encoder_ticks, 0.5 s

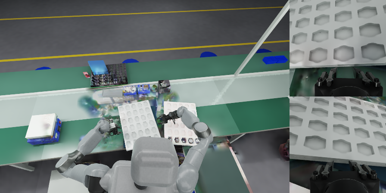R joints 17 57 -95 49 47 31 -49, 577 -125 62, -1 65 -76, 92 30 24, 42. L joints 41 -38 8 -95 4 30 52, 466 221 61, 29 -38 -88, -94 -30 -18, 42. Camera -83 1 1450, 57 1 -82, 5 -100 3
2242,2692,970,2602,2582,2406,1490,42,2509,1617,2135,966,2090,2390,2637,42

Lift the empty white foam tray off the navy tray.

2221,2693,1009,2614,2546,2380,1500,41,2502,1590,2148,978,2104,2401,2631,41
